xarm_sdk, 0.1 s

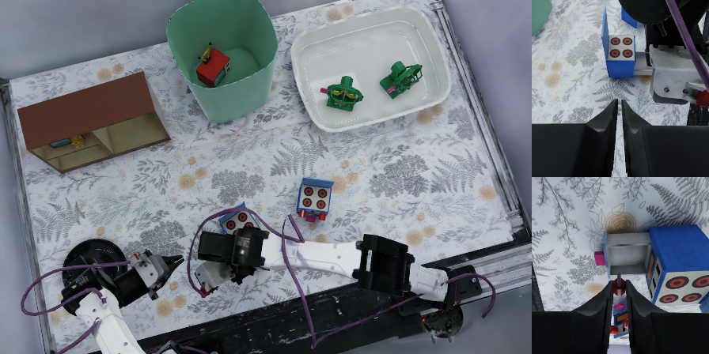R 194 71 67, 2 7 -100, 95 30 4, 14. L 214 236 162, 31 -91 -29, -95 -32 0, 4. Camera 57 88 1387, 22 -6 -97, -27 -96 0
right.set_servo_cartesian([194.5, 71.4, 67.0, 177.7, -3.8, 107.5])
right.set_gripper_position(128)
left.set_servo_cartesian([213.5, 235.7, 161.7, 179.3, -73.1, -70.4])
left.set_gripper_position(35)

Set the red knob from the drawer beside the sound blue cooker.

right.set_servo_cartesian([183.0, 71.5, 72.1, 178.7, -2.8, 107.6])
right.set_gripper_position(0)
left.set_servo_cartesian([213.5, 235.6, 161.5, 179.3, -73.1, -70.4])
left.set_gripper_position(31)
